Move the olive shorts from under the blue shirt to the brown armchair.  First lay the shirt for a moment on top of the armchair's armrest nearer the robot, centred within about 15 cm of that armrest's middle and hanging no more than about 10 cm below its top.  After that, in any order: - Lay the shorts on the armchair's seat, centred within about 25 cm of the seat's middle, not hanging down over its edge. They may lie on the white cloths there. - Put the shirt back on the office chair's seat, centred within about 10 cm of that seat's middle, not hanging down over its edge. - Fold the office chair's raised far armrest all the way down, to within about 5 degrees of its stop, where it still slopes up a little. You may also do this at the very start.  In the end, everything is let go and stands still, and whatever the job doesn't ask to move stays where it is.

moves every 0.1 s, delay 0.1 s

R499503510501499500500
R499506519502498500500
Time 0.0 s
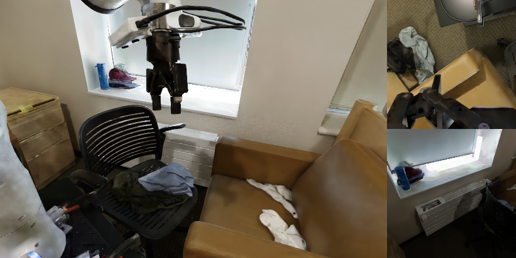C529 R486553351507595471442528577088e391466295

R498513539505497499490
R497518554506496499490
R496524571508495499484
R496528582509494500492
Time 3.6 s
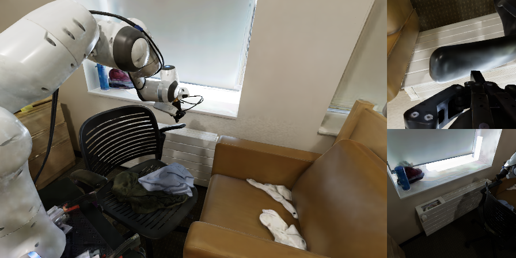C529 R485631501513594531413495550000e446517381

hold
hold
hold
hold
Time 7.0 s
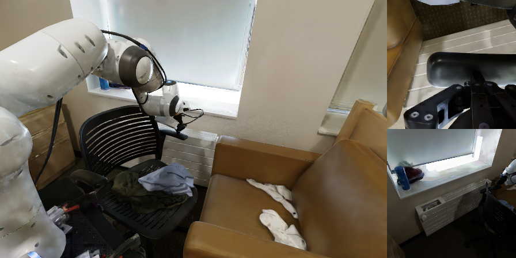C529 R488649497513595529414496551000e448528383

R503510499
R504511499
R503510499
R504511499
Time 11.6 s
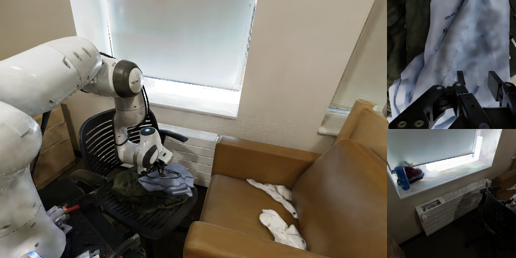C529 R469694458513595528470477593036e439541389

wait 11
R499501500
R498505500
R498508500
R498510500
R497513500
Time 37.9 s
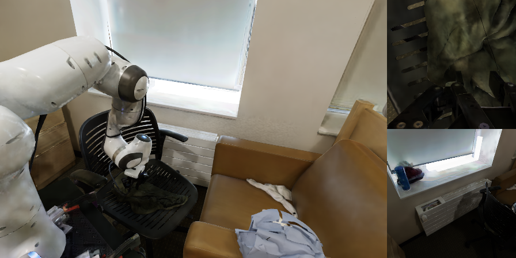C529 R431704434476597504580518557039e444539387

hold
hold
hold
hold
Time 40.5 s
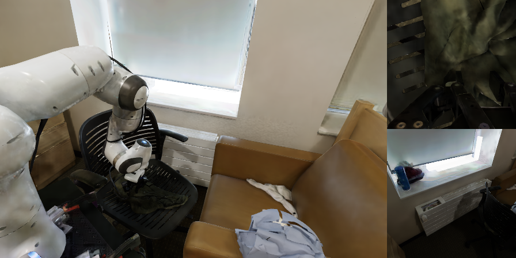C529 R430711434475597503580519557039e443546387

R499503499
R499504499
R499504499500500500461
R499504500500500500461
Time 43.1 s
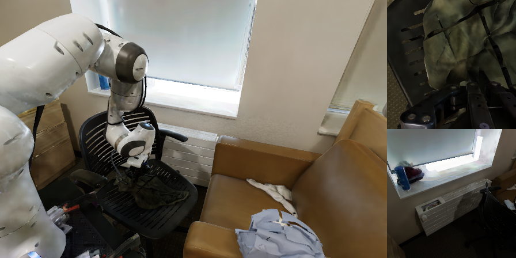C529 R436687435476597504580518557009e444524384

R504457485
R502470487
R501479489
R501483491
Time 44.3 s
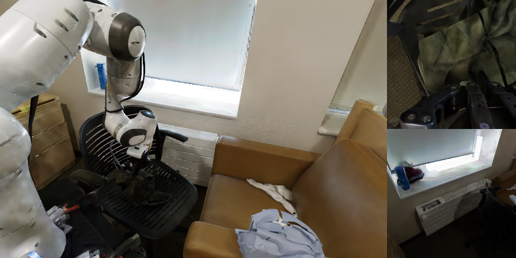C529 R437673431475597503580519557009e445510379

R500503502
R500503502
R500503502
R500503502
R500503502
R500503502
R500503502
R501503502
R501502503
R501502503
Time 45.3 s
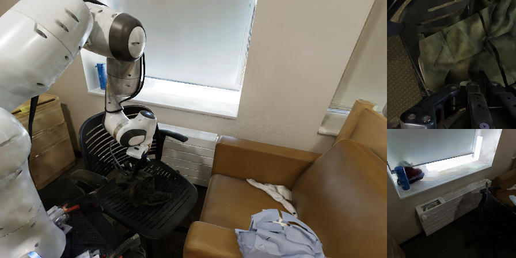C529 R437674431475597503580519557009e445510379

R501501502
hold
hold
hold
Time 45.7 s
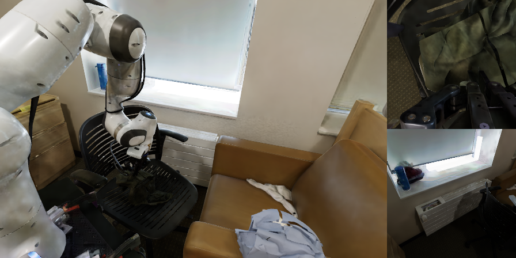C529 R437674431475597503580519557009e445511379

hold
R505490500501498498491
R509481500501495496491
R517462500501490493491
R525444498501487489491
R536428494501483487491
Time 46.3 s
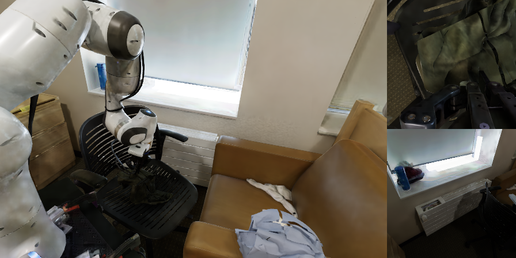C529 R440671434478597504578515561009e443508378

R544417490500480485491
R552423486500477486491
R556434484501475486491
R560449482502474488491
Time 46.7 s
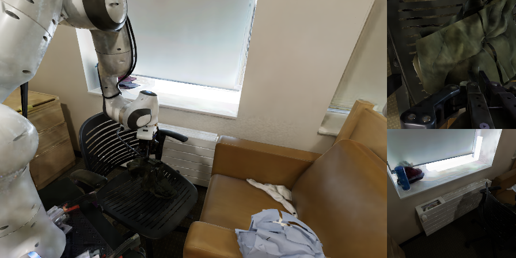C529 R453651437491599505565502576009e436495372

R562461483502472488491
R567469485502471489491
R572473488503471489491
R580478492505471489491
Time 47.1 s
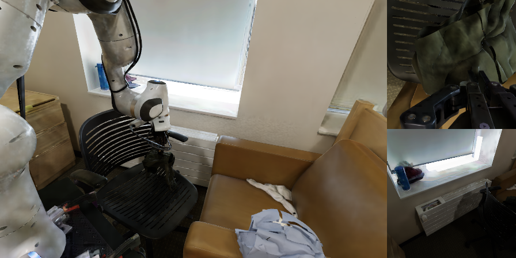C529 R473641435501600508542492591009e438488366

R586483496505471488491
R589490500505471488491
R590497503504472488491
R590506507502473487491
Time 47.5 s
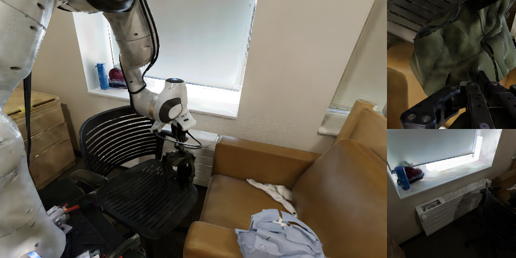C529 R502635432511598515509484598009e449490361

R591512509500474486491
R591518511500475485491
R591521512499476485491
R593524511499477485491
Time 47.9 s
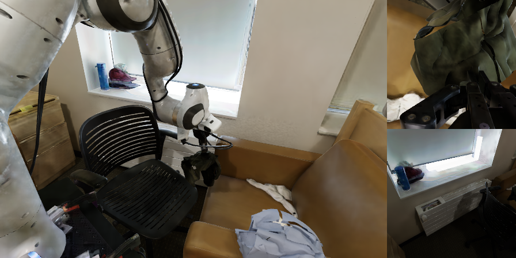C529 R525637433519596518485485598009e459497359

R595525510499478485491
R597526510499478485491
R597527511500479485491
R597527512500479485491
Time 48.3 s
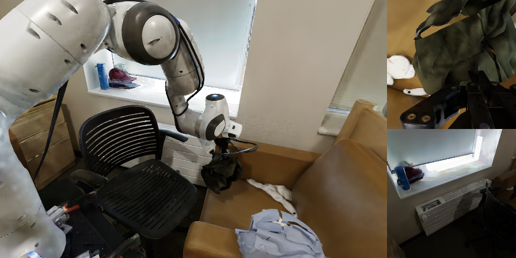C529 R552643433528594521463490592009e471512359

R598528513500479485491
R588530508500480486491
R580532503499481488491
R556539491497487495491
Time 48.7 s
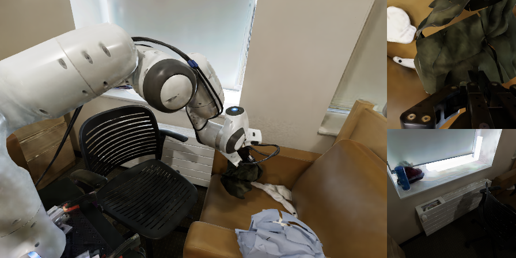C529 R577651434535590527443497582009e481532354

R536544481495492502491
R515546473494496506491
R502545470494498507491
R496540469495499505491
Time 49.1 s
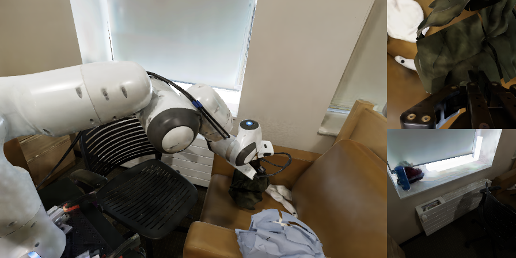C529 R586663427531592526437499577009e485549349

R493536468496499503491
R492532468497499502491
R490529468
R489525469
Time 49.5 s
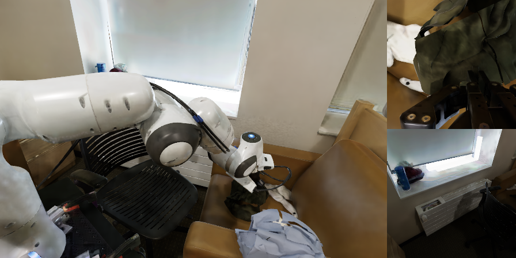C529 R584674418526594523437499578009e485555346

R488524470
R490517478
R490512485
R492508491
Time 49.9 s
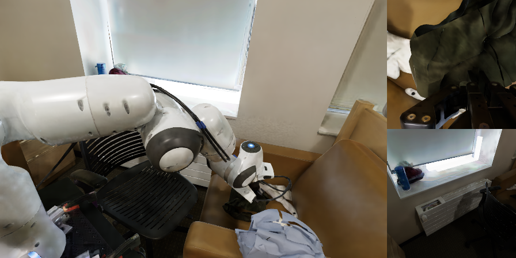C529 R582680412526594523437499578009e487555343

R493505495
R494504495
R494503495
R495503495
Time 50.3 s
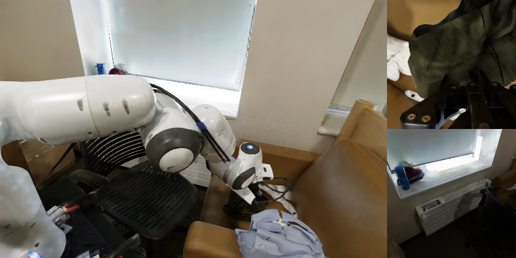C529 R582681411526594523437499577009e487555343

R496502496
R497500497
R497499499
R498499500
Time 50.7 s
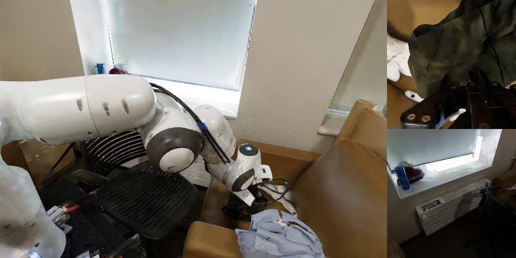C529 R581682410527594522436500576009e487555342

hold
hold
hold
hold
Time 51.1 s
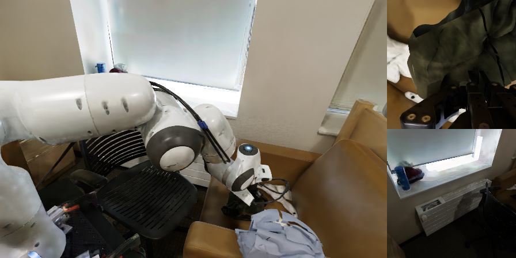C529 R580681410526594522436500577009e487554342

hold
hold
R500502498
R500505497
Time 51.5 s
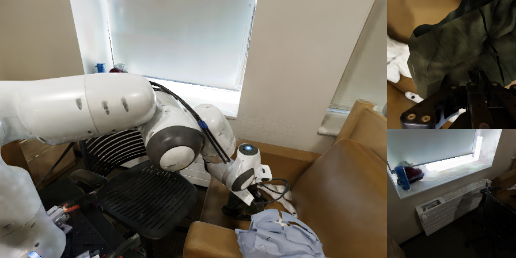C529 R580681410526594522436500577009e487554342

R499507496
R498509495
R498511495
R497512495
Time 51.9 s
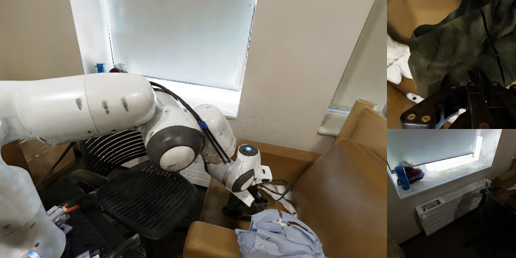C529 R580682409527594521436501577009e487554342

R496513495
R496515495
R495516496
R495518496
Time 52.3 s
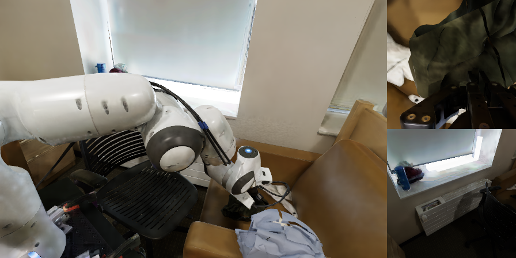C529 R580683407527594521436501577009e488554342

R494519497
R493520497
R492521497
R491521499
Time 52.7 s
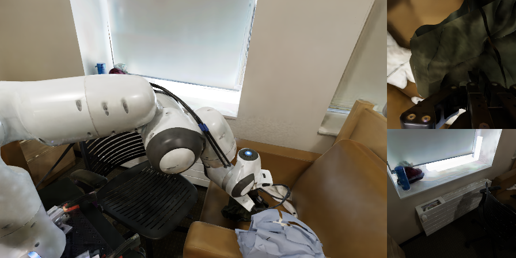C529 R581684405527594521437501578009e488555341

R490522500
R490523501
R489524502
R488526502
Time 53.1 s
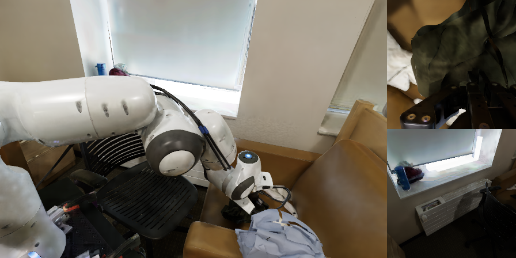C529 R581686403528594521437502578009e488556340

R488527502
R487529502501498502491
R486530502500498502491
R500500500500500500491
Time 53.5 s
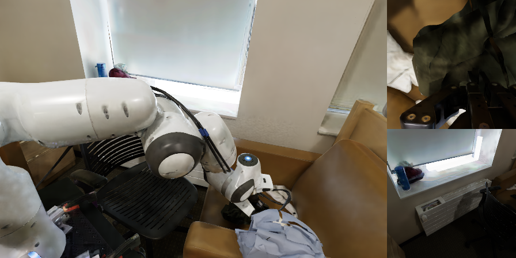C529 R581687401529593521438501578009e488557340

R500500500
R498501501
R497502502
R496503502
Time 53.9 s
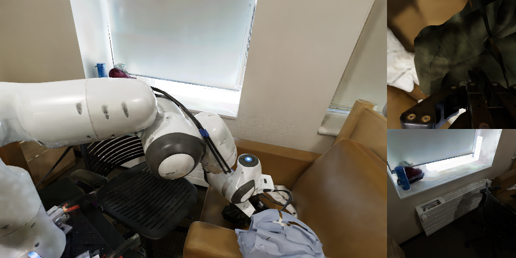C529 R582687401529593521438502579009e488557339

R496503502
R496503502
R496503502
R496503502
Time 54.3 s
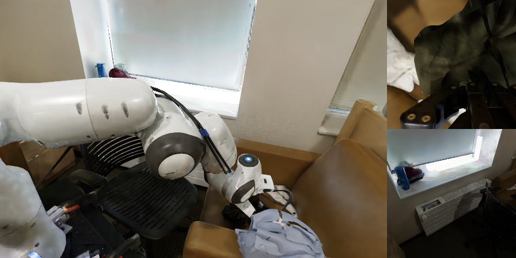C529 R582687401529593521438502579009e488557339

R497502502
R497502502
R497502502
R497502502
R497502502
R497502502
R497502502
R497502502
R497502502
R497502502
R497502502
R498502502
R498502502
R498502502
R498502502
R498502502
R498502502
R498502502500500501535
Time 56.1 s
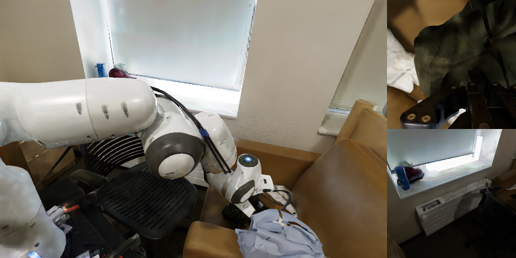C529 R582687401529593521438502579009e488557339

R498502502500500501535
R498502502500500501534
R501499501500500500523
R505497499500501500514
